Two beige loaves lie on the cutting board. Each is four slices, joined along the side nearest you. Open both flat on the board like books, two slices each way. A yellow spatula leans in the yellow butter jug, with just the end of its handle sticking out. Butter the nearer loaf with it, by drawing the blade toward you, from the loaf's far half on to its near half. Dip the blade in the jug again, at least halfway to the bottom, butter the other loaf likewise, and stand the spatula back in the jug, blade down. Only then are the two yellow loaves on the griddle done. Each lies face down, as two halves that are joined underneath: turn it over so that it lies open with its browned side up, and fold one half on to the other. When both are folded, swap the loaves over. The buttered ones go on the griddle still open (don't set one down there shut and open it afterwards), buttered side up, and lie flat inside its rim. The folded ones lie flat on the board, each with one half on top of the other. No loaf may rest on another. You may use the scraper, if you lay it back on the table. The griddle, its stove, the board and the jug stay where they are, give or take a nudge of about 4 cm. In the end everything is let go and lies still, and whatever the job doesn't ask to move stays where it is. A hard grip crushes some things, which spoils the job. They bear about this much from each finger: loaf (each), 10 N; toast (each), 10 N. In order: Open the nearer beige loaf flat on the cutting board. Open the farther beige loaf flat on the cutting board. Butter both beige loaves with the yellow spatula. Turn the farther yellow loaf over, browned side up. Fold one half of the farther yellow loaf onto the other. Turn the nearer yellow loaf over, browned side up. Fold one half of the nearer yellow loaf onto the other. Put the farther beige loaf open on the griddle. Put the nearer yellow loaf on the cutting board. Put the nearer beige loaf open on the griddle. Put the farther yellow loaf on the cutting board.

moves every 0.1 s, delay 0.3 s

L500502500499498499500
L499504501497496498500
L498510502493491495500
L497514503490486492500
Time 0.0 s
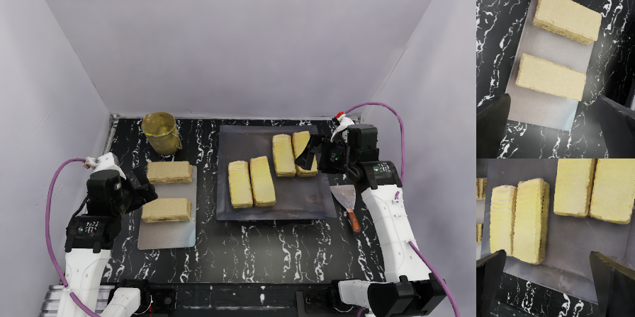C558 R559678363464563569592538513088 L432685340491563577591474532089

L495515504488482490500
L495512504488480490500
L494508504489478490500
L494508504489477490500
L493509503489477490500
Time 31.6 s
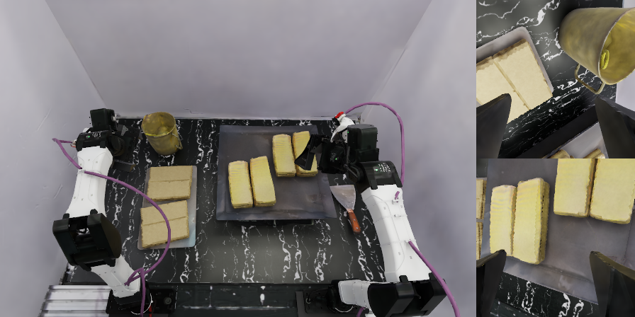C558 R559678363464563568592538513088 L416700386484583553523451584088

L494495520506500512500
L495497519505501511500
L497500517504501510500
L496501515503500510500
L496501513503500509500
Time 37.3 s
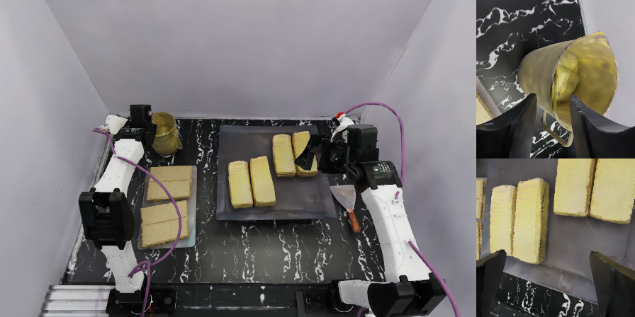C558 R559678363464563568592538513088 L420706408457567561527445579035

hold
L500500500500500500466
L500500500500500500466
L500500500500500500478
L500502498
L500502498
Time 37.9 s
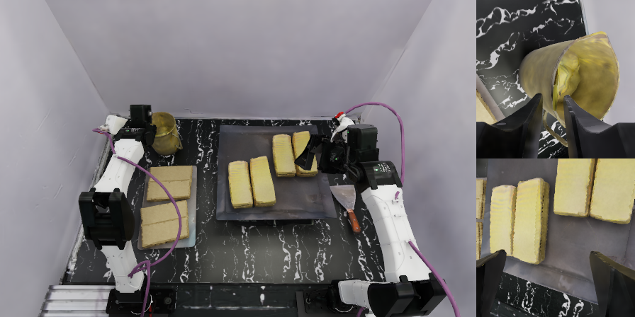C558 R559678363464563568592538513088 L420706408457567561527445579013

L500502498
L500502498
L500502498
L500502498
L500502498
L500502498
L500502498
L500502498
L500502498
L500502498
L500502498
L500502498
L500502498
L500502498
L500496497
L499491496
L498477494500501500497
L498463492502501499497
L495452491504503498497
L491441491507506497497
L486433492511512495497
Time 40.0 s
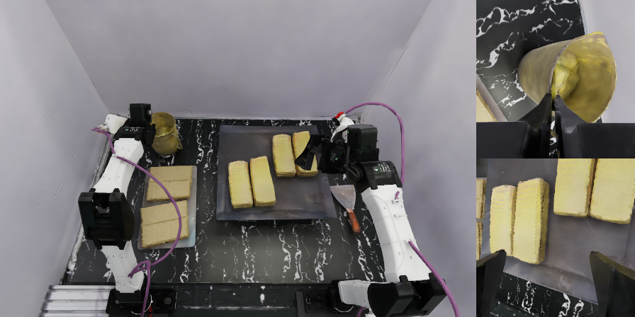C558 R559678363464563568592538513088 L420705407457568560527446580003

L479427493515517493497
L474425495518522492497
L476424498520526492497
L481424494520524493497
L486425489520522494497
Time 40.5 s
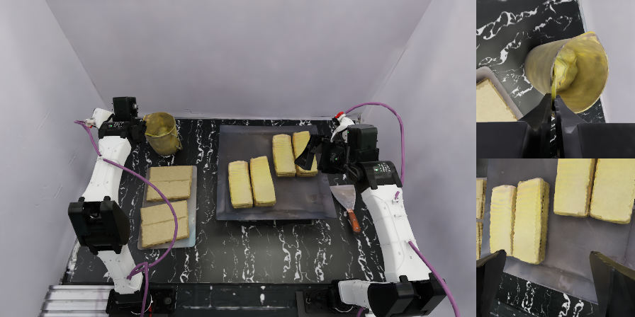C558 R559678363464563568592538513088 L415694402465570562531446578003

L498430478518516496497
L506433469516511497498
L511442473514508499498
L518453471512505500498
L523469470508504501498
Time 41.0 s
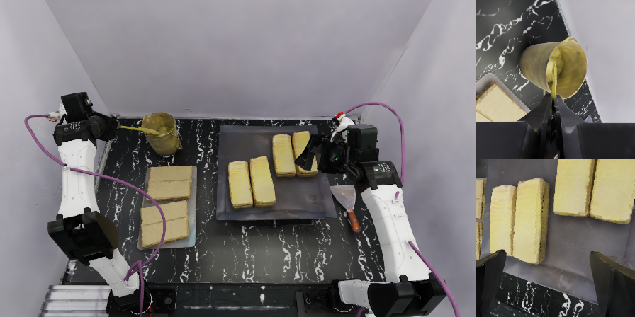C558 R559678363464563568592538513088 L404678395483566574538436566003

L528480467504502501498
L522481476505502501498
L521478476506500501498
L519479474506499502498
L522482469504498502498
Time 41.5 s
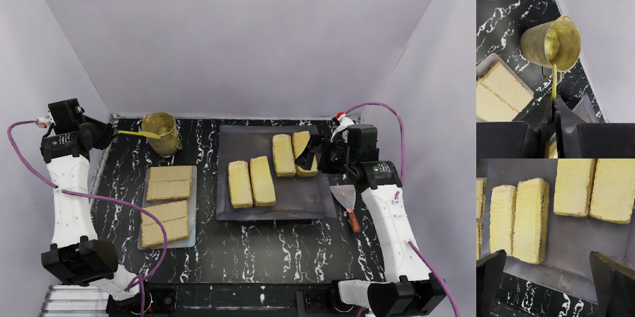C558 R559678363464563568592538513088 L410670383486564575541435563003

L518481477505498501498
L517482476505496501498
L516488475504494501498
L520495471501493501498
L521500468500492502498
